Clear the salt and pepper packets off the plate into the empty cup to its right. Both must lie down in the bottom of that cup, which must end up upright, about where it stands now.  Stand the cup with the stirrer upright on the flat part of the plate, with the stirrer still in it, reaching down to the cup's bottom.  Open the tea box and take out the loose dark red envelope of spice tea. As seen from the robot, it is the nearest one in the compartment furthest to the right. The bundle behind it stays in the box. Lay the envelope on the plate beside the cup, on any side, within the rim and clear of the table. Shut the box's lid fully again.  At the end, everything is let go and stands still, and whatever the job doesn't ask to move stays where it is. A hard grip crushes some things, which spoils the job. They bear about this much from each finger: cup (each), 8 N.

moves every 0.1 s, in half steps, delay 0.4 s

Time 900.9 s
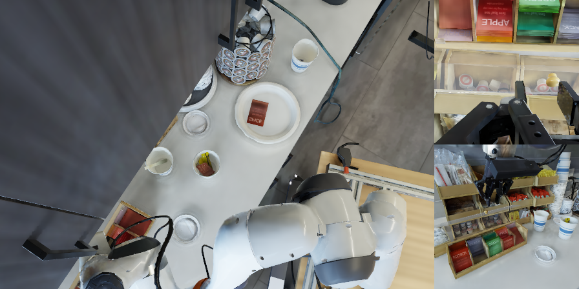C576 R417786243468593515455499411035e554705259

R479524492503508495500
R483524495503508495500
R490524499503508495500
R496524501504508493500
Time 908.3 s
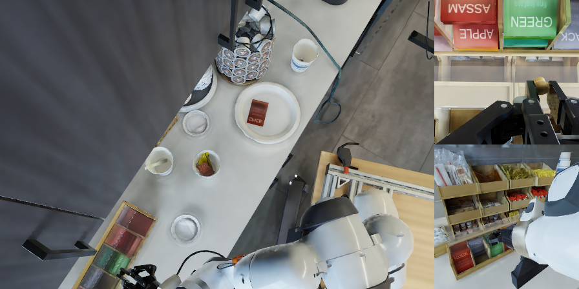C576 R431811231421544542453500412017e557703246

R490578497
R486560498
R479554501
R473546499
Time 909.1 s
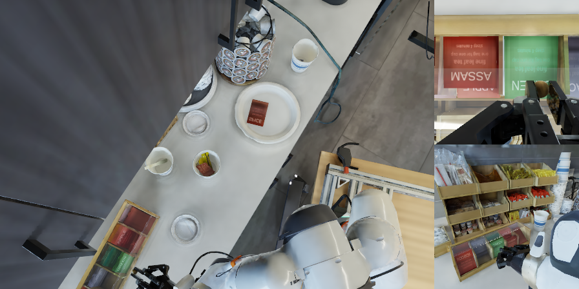C576 R436829231420543542453499412017e550709244

R469526498
R469526498
R469526500
R469526500e465532505
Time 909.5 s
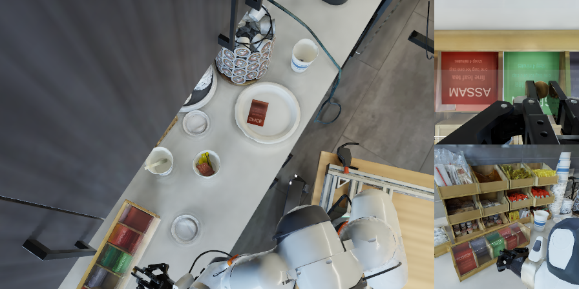C576 R435833231420543542454500411017e547711243

R471522499e469530506
R471518499
R474514497
R474510497
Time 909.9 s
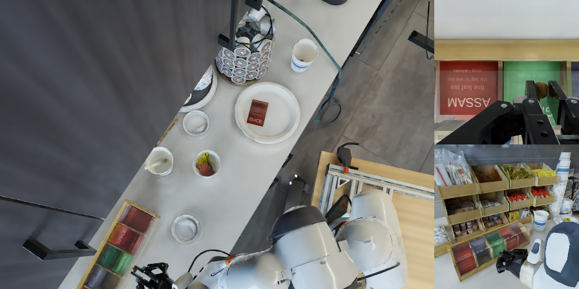C576 R434835232420543542454500411017e545713243

R476508498
R476508496
R476506496
R478502496
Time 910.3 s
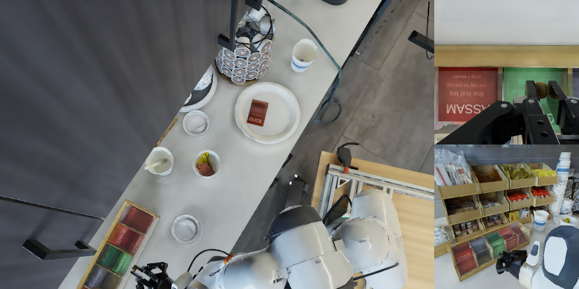C576 R434837232420542542454500411017e544714244

R485498496
R491496495
R497496495
R501496496
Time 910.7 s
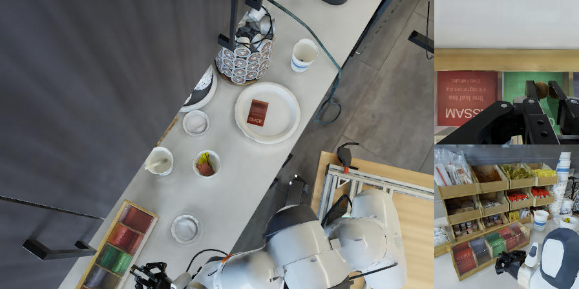C576 R432838232419541543453500412017e543715244

R501496496
R501496496
R503496497
R503496497
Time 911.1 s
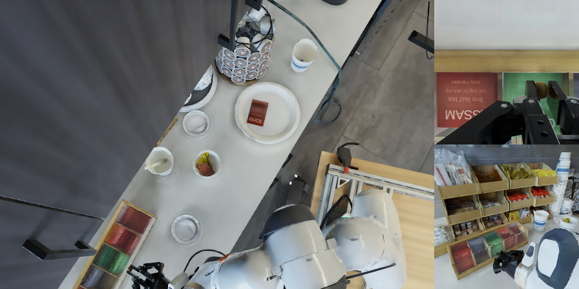C576 R430838232419541543453500412017e542717244

R503496497
R503496497
R502496499
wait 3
R502498499500500500520
R502498499500500500520
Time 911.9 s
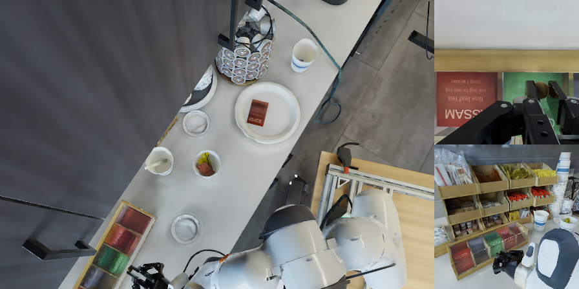C576 R430838232419541542454501411017e542717244

R502498499500500500520
R501498502498502501511
R502500507
R502500507
R502502507
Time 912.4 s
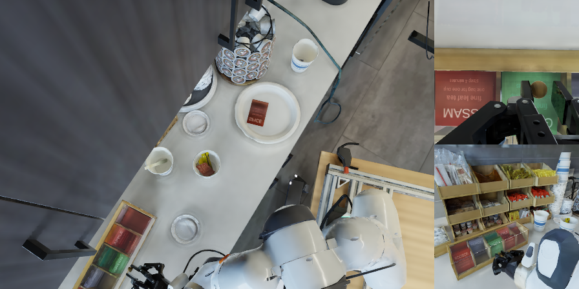C576 R430838231419541542454501411030e542717244

R502502507
R502502507
R503502505
R503502503
R504502501
R529488491
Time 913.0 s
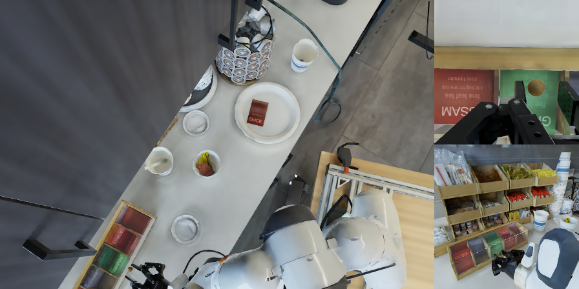C576 R430837231419540542454501411036e542716244

R553476481
R553472479
R559462505501510498540
R561456535501520498540
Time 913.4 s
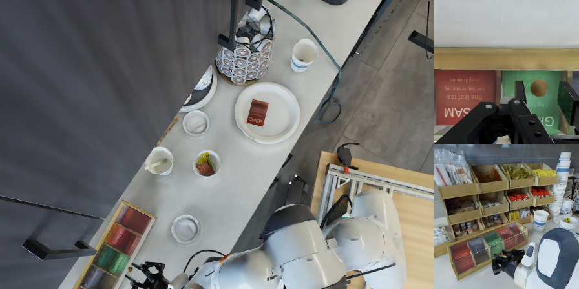C576 R431838232419541542454500411036e543716244

R556460548500522500540
R554460562502524499540
R551462574502526499530
R546466576501526498520
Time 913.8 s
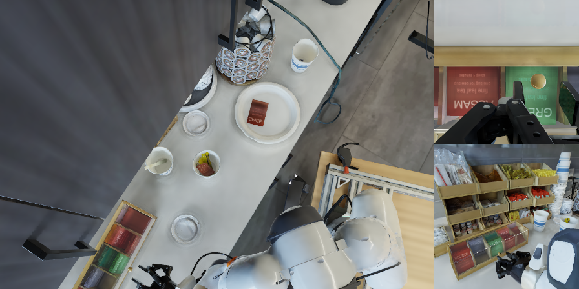C576 R437835230420542543453499412044e546712243

R546466583501526496511
R548464585501528496500
R545466578501526496500
R545464580503526495500
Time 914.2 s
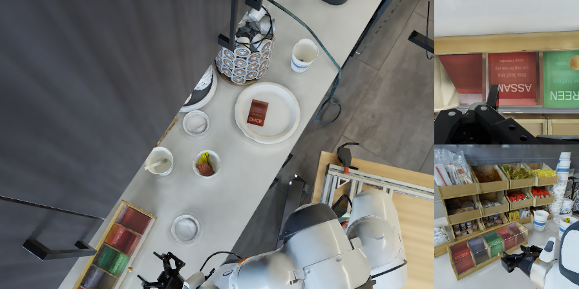C576 R444830240426542552441498419088e552707245

R546462583503528495500
R543466578503526495500
R545464578502526494500
R547464581502526492500
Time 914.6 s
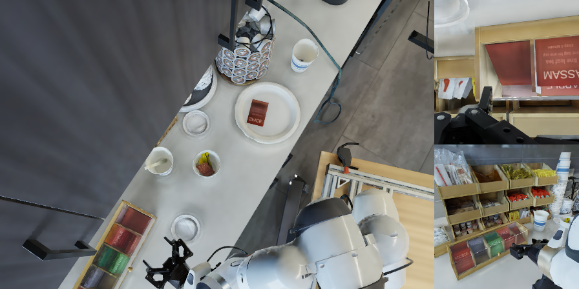C576 R450826250433543560432497426088e556704247

R544466576502524492500
R545464578502526492500
R544466582502526492500
R542468575502524492500
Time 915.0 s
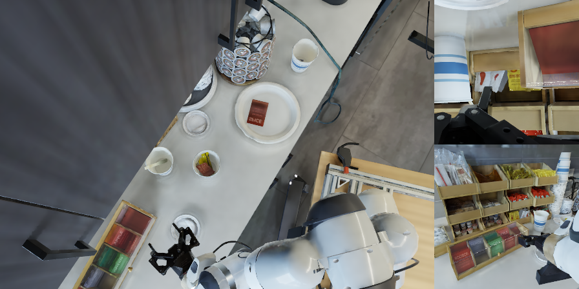C576 R455822262442544568423496437088e561700249

R534478582502524492500
R526488588502522492500
R519496584502520492500
R501514581503516490500
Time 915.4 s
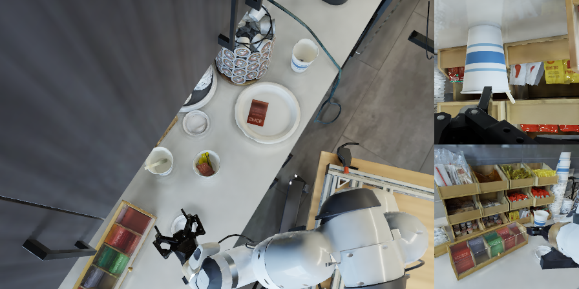C576 R462818275453546576414497449088e566698251

R488526575500512492500
R474536566500508492500
R470536544500504492500
R460540533500498492500
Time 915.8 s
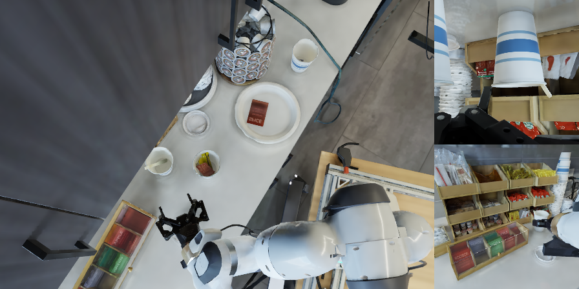C576 R465816288461546580409497458088e567697253

R455538527500496494500
R456536526500494494500
R458534526499496496500
R461532521499496496500
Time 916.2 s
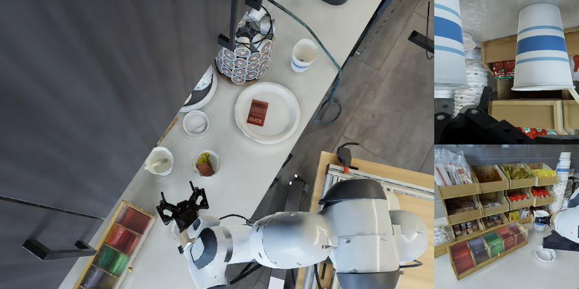C576 R466819296466546582407498463088e565698255

R464530517
R465528515
R467526516
R467526516
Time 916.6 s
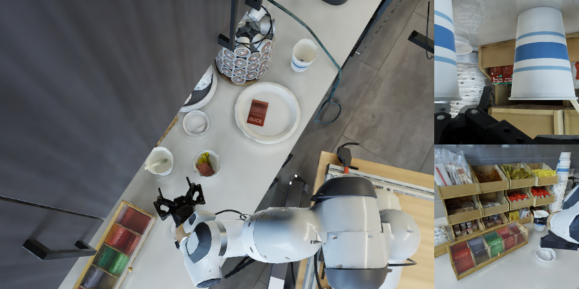C576 R463822300467546582407499463088e561700256

R470524513
R471522509
R474518505
R476516504
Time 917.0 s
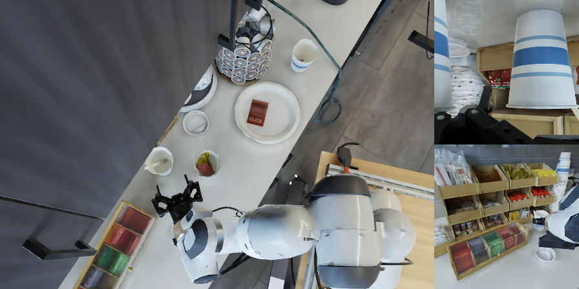C576 R461824302467546582407500463088e558702257

R477514502
R479514503
R482514504
R487510503
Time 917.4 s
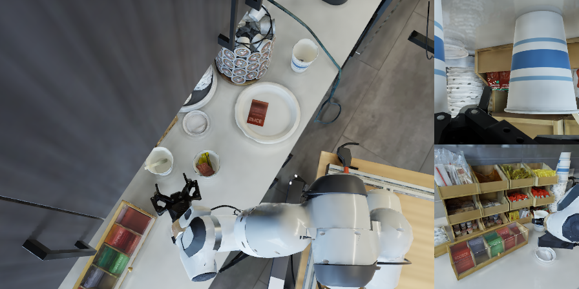C576 R461825303467547582407500463088e557703258

R492506500
R497500497
R499498496
R501496496
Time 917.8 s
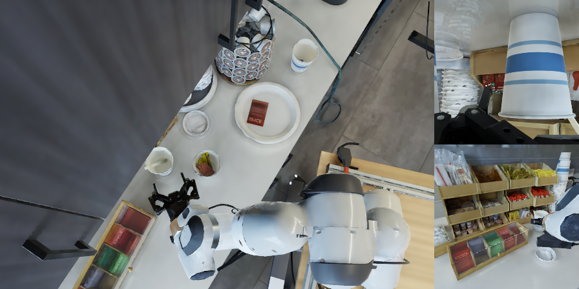C576 R458827303466547582408500462088e556704258

R502496499
R504496499
R504496501
R504496501
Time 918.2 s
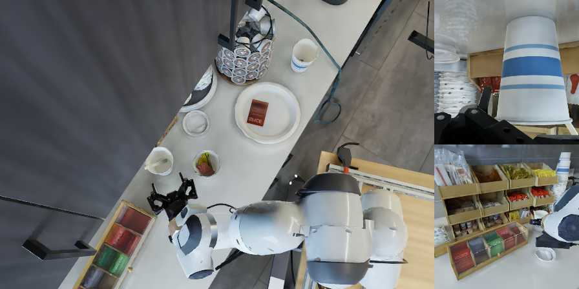C576 R457827303466547581408500462088e555704259

R504496501
R504496501
R504496499
R495508519
R488518536
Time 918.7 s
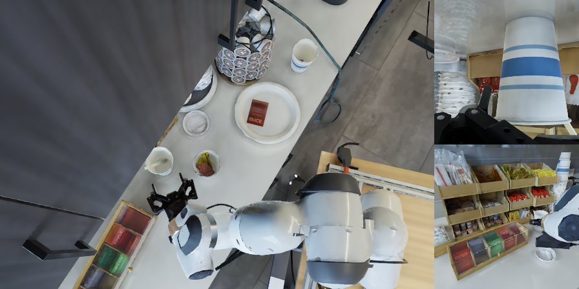C576 R457827303466547581408500461088e554705259

R483526549
R481528539
R479532534
R478532527
R477530525
R479528525
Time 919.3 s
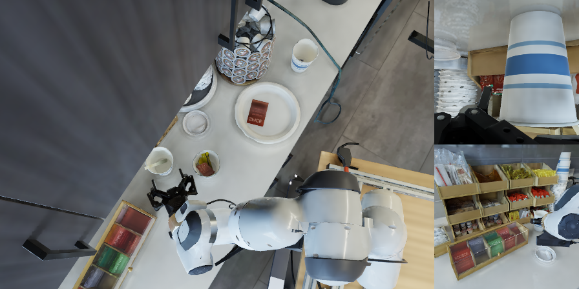C576 R457828308466547582408501461088e554705260

R479526523
R482526520
R482524520
R483524518
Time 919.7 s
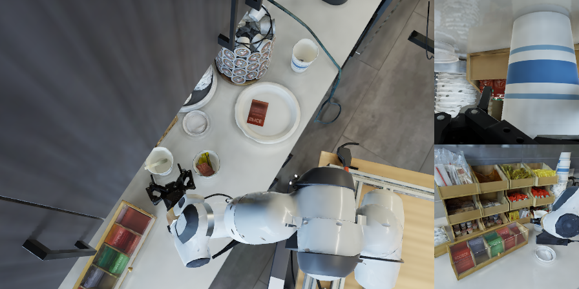C576 R455830312467547582408502461088e551707262

R485522517
R487520511
R488518507
R489516503
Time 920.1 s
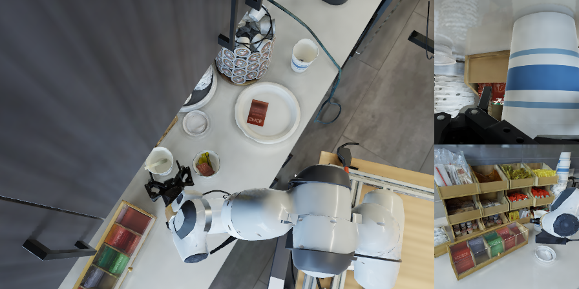C576 R454832315467547582408502461088e550709263

R491514504
R491514504
R491514502
R493512502
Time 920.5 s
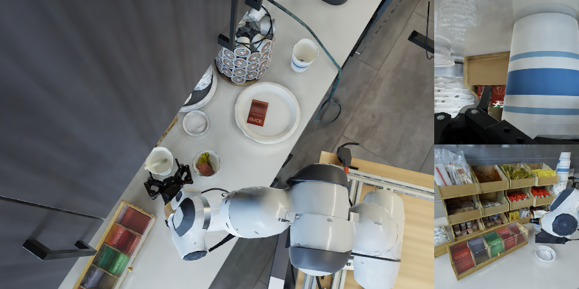C576 R454833316467547582408502461088e549709264

R494510500
R496504499
R497500497
R499498496
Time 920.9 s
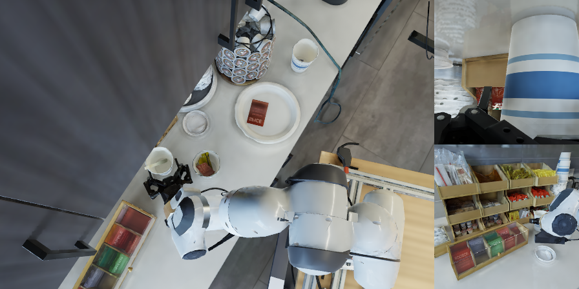C576 R453834316467547581408501461088e548710264

R501496496
hold
R502498501
R504498501
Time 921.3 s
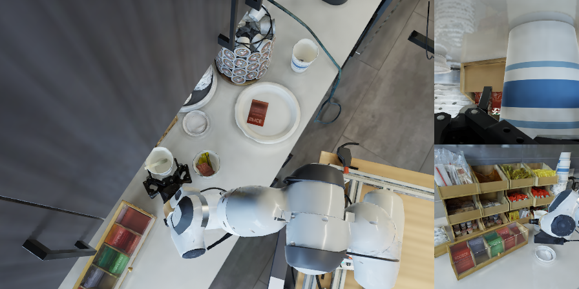C576 R452835316466547581408500461088e547711264

R504498501
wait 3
R502498501500500500492
R502498501500500500492
R502498501500500500494
hold
hold
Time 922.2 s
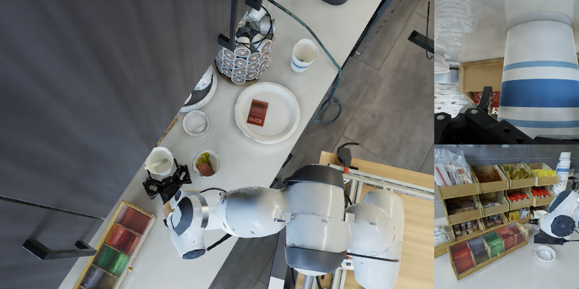C576 R452835316466547581408500461087e547711264

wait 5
R502484501
R502472501
R504458501
R506450500
R508432500
R509418498
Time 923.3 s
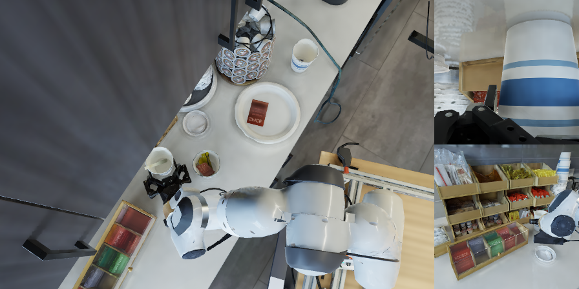C576 R452834316466547581408500461081e548710264

R511406499498502493500
R513398497498502493500
R515428498498502493500
R516460496495500495500
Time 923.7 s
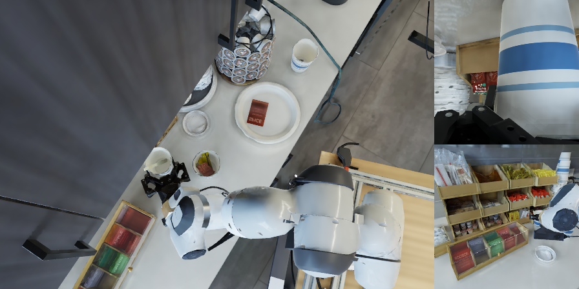C576 R451825316464545582408498461081e553706263

R516492496496500493500
R513506497496502493500
R509510498496502493500
R506508500496502493500
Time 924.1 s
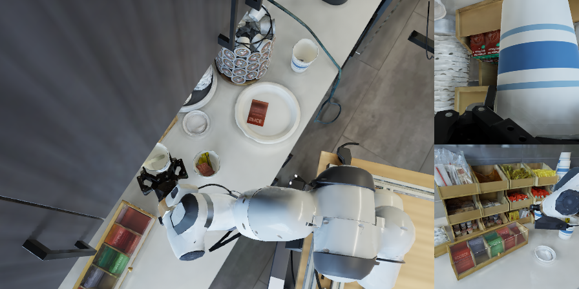C576 R451811316464544582408498461081e559702261

R502506499495502495500
R500502500
hold
R494496498
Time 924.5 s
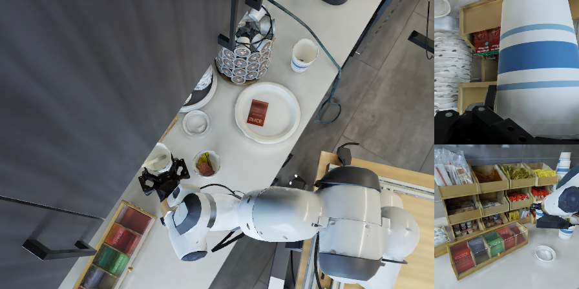C576 R452812316465545582408500461081e561701261

R494496498
R496498499
hold
hold
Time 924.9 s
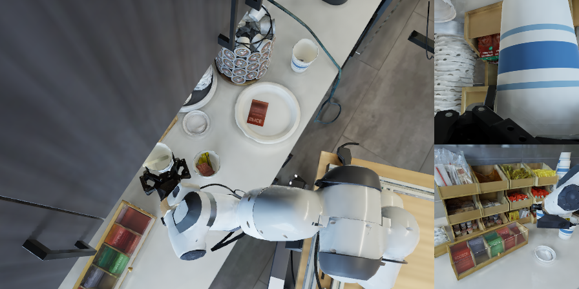C576 R453812316466547581408501461081e561700261

hold
R516466509500502500500
R531430516500504500500
R557406528502508501500
R580396534502512501500
R600420535500514500500
